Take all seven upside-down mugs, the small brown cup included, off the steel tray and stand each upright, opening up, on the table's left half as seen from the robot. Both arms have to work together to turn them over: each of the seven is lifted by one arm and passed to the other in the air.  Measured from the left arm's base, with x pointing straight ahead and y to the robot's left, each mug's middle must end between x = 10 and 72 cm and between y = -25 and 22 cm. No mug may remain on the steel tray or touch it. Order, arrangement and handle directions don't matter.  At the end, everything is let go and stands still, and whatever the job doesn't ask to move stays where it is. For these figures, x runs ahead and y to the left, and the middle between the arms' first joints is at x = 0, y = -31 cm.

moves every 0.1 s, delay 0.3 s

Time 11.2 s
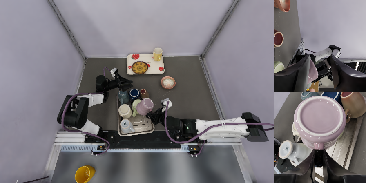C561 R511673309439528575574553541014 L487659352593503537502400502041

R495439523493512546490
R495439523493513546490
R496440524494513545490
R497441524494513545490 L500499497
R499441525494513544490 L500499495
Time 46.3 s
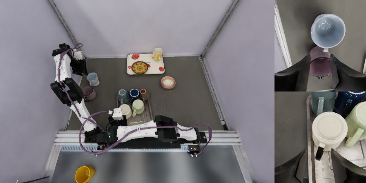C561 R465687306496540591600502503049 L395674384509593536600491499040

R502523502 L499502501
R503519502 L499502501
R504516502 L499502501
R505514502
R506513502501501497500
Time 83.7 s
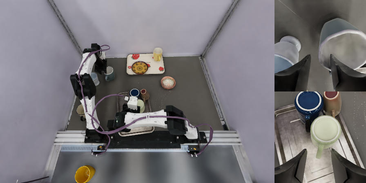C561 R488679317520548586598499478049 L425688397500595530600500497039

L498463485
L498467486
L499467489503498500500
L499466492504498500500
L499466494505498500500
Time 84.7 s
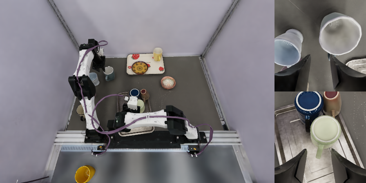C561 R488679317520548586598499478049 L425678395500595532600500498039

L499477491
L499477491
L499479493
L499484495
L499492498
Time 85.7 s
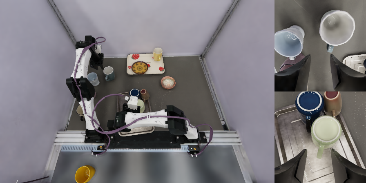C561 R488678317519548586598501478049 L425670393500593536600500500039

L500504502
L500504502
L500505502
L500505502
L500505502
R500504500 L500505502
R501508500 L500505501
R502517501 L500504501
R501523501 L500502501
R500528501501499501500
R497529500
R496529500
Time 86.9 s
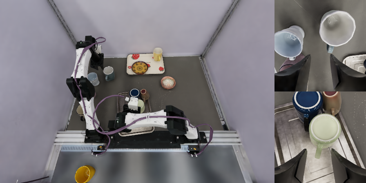C561 R489682316520548585597499478049 L425670393500594535600500500039

R494527501501499503500
R494525502
R494524502
R495520501
R496518501
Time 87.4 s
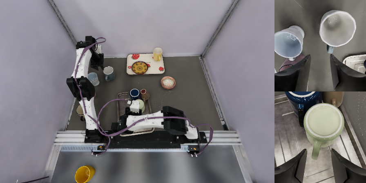C561 R490692316519548586598500478049 L425671393500594535600500500039

R498516501
R499514501500499497500
R500513501500499496500
R501513501500500495500
R502511501500500496500
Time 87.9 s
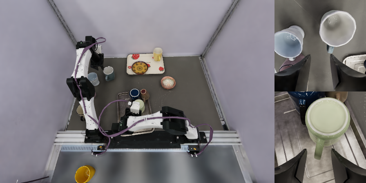C561 R489694316517549586598504479049 L425671393500594535600500500039

R503508501
R504500502501500499493
R506497502501500500493
R508497503501500501490
R508494503501500502494
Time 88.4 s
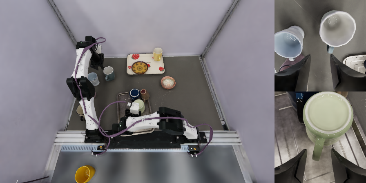C561 R489698316519548586598500479048 L425671394500594535600500500039

R506491503501500503486
R504486503501500504489
R501484503501499504466
R500483502501499504473
R499484502501500504484
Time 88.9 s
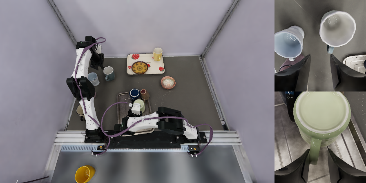C561 R493702317520548585598497479031 L425671394500594535600500500039

R499484502501500503488
R499484502501500503488
R499484502501500503488
R502479501502499501490
R505476501502499499490
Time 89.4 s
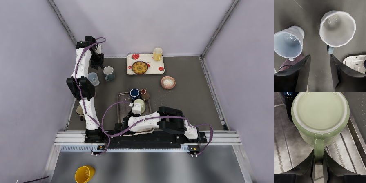C561 R493702317520549585598497479014 L425671394500594535600500500039

R506466502502499497490
R506458503502500496490
R503463503502500497490
R497456504503499502490
R496453505503499506490
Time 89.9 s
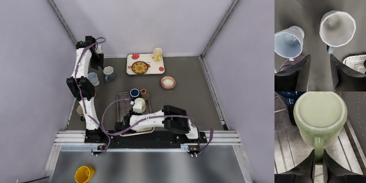C561 R494696317519550585598498478014 L425671394500594535600500500039

R496459505503499505490
R492457507504498512490 L507499499501501496500
R491460509505498517490 L514498498501501491500
R492464512505497522490 L525495492502501483500
R493469514506497526490 L536493484501501476500
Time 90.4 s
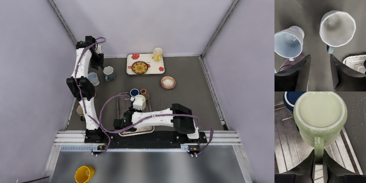C561 R494683317517551585598502479014 L425671394500594535600500500039

R495474516506497528490 L543490476501501471500
R492477516506497530490 L546481474503500468500
R490477516506497531490 L547477474504500467500
R489475516506497533490 L548476475504500466500
R487473516506497534490 L548479476504501465500
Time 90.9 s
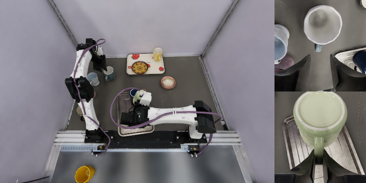C561 R497671320502551586595526482014 L433673390517593533598482500039

R487472515506496536490 L548482475503501465500
R486470515506496537490 L548481475503501465500
R486468515506496537490 L547479476503501465500
R485465515506496538490 L547476476504501465500
R484462515506495539490 L548475476504502465500
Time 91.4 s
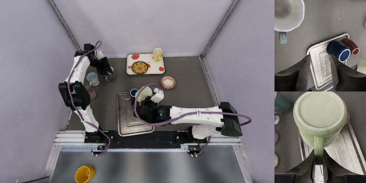C561 R503667325485546588584553486014 L447668380547581536586449501039

R484460515506495540490 L549474476504503464500
R485458514506494541490 L548472476505504464500
R485455513506494542490 L549471475506504464500
R486453512507493543490 L548469473506505464500
R487450512507493544490 L547467471507505465500
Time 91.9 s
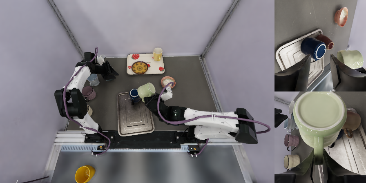C561 R509663330472537589564576489014 L460665372571559539563422504039

R487448512508492544490 L544466470508505466500
R485449508507493538490 L532469477507505474500
R485448506508493537490 L527473477506505477500
R486448505508493535490 L523476478506505480500
R488450505509493534490 L521485474504505482500
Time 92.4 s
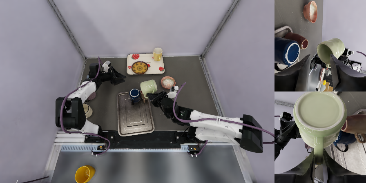C561 R513661335462525589540591491014 L475661363587528541530405503039

R491453506508495530490 L520490475502505485500
R490453505509495528490 L516493479502504489500
R489454503509495526490 L512499483501503491500
R489455502509495525490 L510505486499502494500
R489457501508495522490 L507508489498502496500
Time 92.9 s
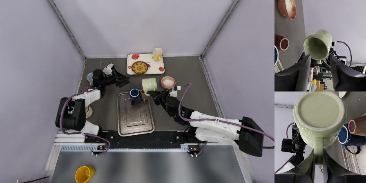C561 R514659337458518589523597491014 L483656357591508540509400499039

R489460501508495520490 L507510490497502498500
R489462501508495519490 L506512491497501499500
R490463501508496518490 L506516490495501499500
R490464501508496517490 L506519490494501500500
R489464501508496517490 L504516492495501500500
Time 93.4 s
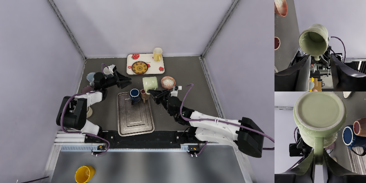C561 R515657339458514589516598492014 L485654355593501537502400497039

R489463500508495517490 L503513493496501500500
R488463500508495517490 L503511493
R488463500508495517490 L503511493
R488463500508495517490 L503511493
R489464500508496516490 L503511493
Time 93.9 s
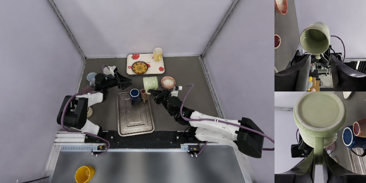C561 R516657339458514590515599492014 L486656354593501536502400500039

R491467501508497514490 L502510494
R494468501508499512490 L501506497
R497469501507500511490 L500502499
R499472501507500509490
R500476502506501508490
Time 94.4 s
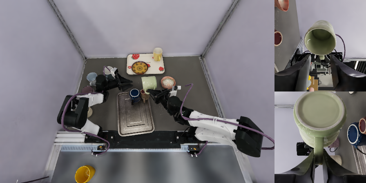C561 R514656339454511588509599493014 L487659352593503536502400502039

R500480502505501506490
R499485501503500504490
R500491501
R500495501
R500497500
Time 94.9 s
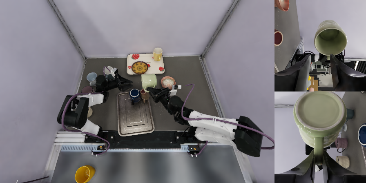C561 R513650339453503588502600498014 L487659352593502536502400502039

hold
hold
hold
hold
hold
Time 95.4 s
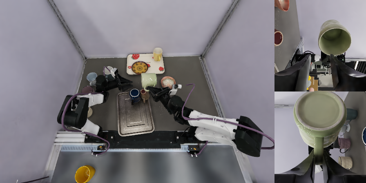C561 R513648339453501588500600499014 L487659352593502536502400502039

L505500503500496500500
L511501506501493500500
R500502500 L524501505501491500500
R500502500 L533500504501489501500
L538499503502491501500
L539499503502493501500
L533499506502495501500
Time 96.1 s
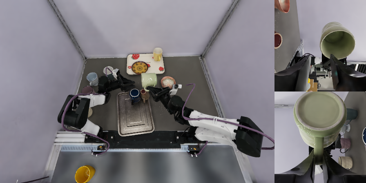C561 R513648339453501588500600499014 L492660351592503539502400503039

L529499509502496500500
L521494511503497500500
L516489511505498499500
L509487509505499499500
L506488508505499499500
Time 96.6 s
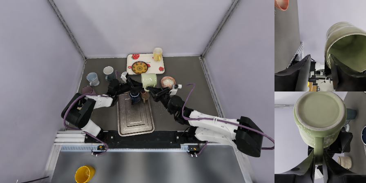C561 R513649339453502588501600498014 L507663348591506541504400506039

L503488508504499499500
L503488507504499499500
L503488507505500499500
L503488507505500499500
L502490505504500499460
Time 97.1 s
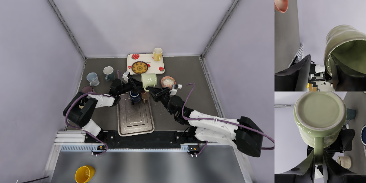C561 R513649339453502588501600498014 L509663349591506542504400506039

L501495503502500500460
L500500501501500501474
L500501500502500501493
L500501500502500501493
L500500500502500501493
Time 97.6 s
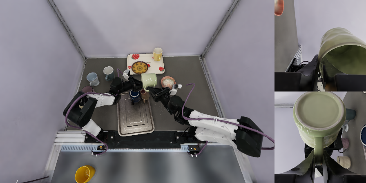C561 R513649339453502588502600498014 L510660351590503543502400504008

R499498500501500501536
R500498499501500501536
R505504495499502499531 L494504497501502502493
R510518490496504493500 L488503494499504502494
R512522484495505488500 L475509493498505506494
R515526481495506484500 L462515494496504510494
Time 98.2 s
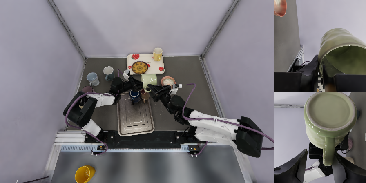C561 R513646339453499588499600501048 L510661351590505543504400503007

R516526486496507484500 L458517498496501512494
R511530494496509479500 L453524500494499517494
R504538500495509472500 L454530496491500520494
R497552502492507467500 L465520488492503516494
R494565504490507460500 L465504487496506515494
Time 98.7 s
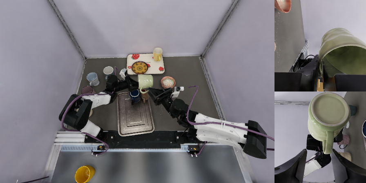C561 R515644332453501588501600500049 L502662351591512539513401500007

R493574504489507454500 L464493491500507516494
R495571503489506458500 L473485493501507511494
R498567502490506457500 L470485494501506512494
R501568502490506455500 L468490491499507514494
R498570502489506451500 L460493494499506518494
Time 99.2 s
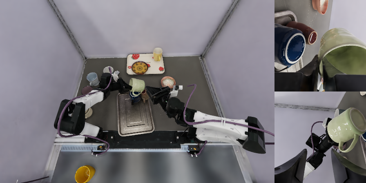C561 R510643333459508591514599498049 L485675353582540540541409508007

R498572501489506449500 L454493499499504520494
R502574500489507447500 L454499499498503522494
R506572499489507446500 L455506498496502523494
R514566497491506454500 L469507494494502516494
R518563496492506454500 L468507495493501516494
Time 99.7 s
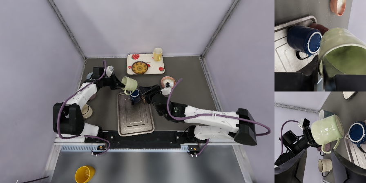C561 R501648336467524591538592490049 L471673356571558540563422501007

R521562496492506453500 L466505497494500516494
R520555496493505458500 L473500499496499511494
R520556496493505456500 L468500501497497513494
R523556495492506454500 L466501501497497516494
R524548495494505458500 L474499501496497512494
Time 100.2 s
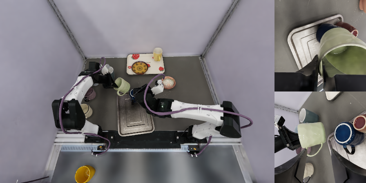C561 R494656338480538590562577482049 L456677357554576536582443498007

R523549494493505456500 L469500504497497514494
R528550493493505453500 L464503503497496516494
R528543494495505457500 L472501501497496512494
R528545494495505454500 L467502503498496514494
R531544493494505451500 L464502504498496517494
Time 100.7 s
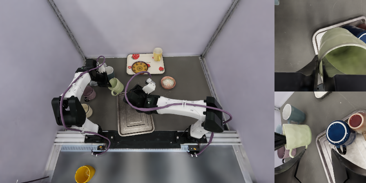C561 R489662339492547588576560475049 L444679360536586536593463496007

R524539496495505450500 L460503508499495519494
R523540496494504448500 L456505510500495521494
R527538494495503450500 L462510509501494518494
R529533494495502453500 L467515510503494515494
R531526494497501459500 L477522510504494509494
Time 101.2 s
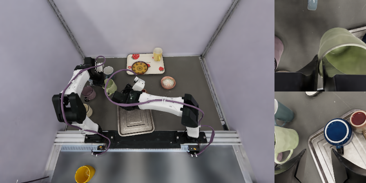C561 R481668342507552585585541468049 L431683363515592536599486495007

R530521494499500465500 L484531506503494505494
R533517493499499468500 L491537499500494501494
R535515492500498470500 L496536496498494499494
R535515492500498471500 L498526495499494498494
R535515493500498471500 L499516495499493497494
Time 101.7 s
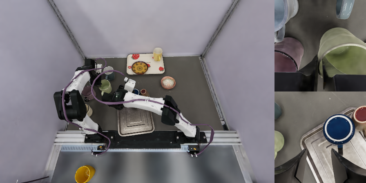C561 R476675343519554582590524463049 L422690366499593538600503494007

R534515493500498471500 L499508496500493497494
R534515493500498472500 L499506496500493497494
R532514493500498473500 L499505496500493497494
R529510494499498477500 L499505496500493497494
R527506495498499481500 L499505496500493497534
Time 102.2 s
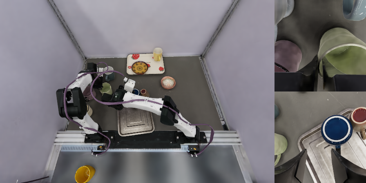C561 R477675343522553582591520463049 L422697365498594535600504493007

R523503496498499485500 L499505496500493497534
R518501496497500489500 L500500491497494497529
R514500497497500491500 L502494483493495497500
R510499497498500494500 L504478482493497498500
R505499499498500497500 L504465483493498498500
